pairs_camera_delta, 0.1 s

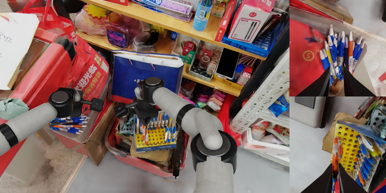R 2 97 924, 0 74 67, -30 -64 71, 8. L -269 63 953, -13 47 87, -5 88 -48, 19. Camera 970, 2 -49 -87

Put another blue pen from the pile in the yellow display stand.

R: position x=-2 y=-3 z=+0 rotation rx=+0.4 ry=-0.3 rz=+0.3 grip=-6 | L: position x=+1 y=+4 z=+1 rotation rx=-0.7 ry=+0.1 rz=-0.3 grip=+2
